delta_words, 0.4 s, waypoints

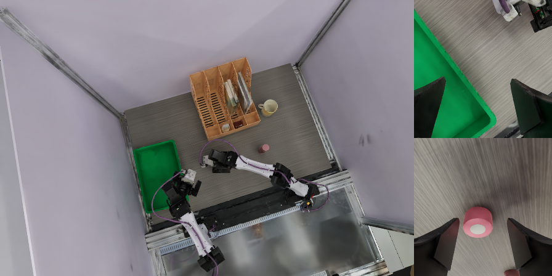R 107 1497 160, -22 98 1, -2 -2 100, 68. L -88 1355 59, 30 65 70, 92 -1 -39, 89. Camera 1534, 0 98 20, 100 0 0

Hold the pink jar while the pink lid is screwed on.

R right 26 down 21 near 5 tipnear 1 ccw 1 tipright 12 open 1 L right 0 close 1
